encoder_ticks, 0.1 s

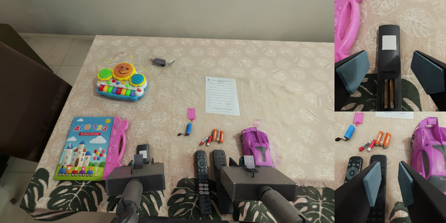R joints 144 -85 0 89 18 -84 -92, 470 -162 83, 58 1 -81, 0 -100 -1, 25. L joints -107 -103 150 -83 19 91 -66, 467 158 46, 49 6 -87, 12 -99 0, 65. Camera 374 65 608, 48 1 -88, 2 -100 0
3684,1082,2047,3058,2255,1096,1002,25,836,875,3760,1107,2268,3079,1293,65

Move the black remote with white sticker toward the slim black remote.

3684,1082,2047,3058,2255,1096,1003,25,837,876,3760,1118,2270,3068,1288,64
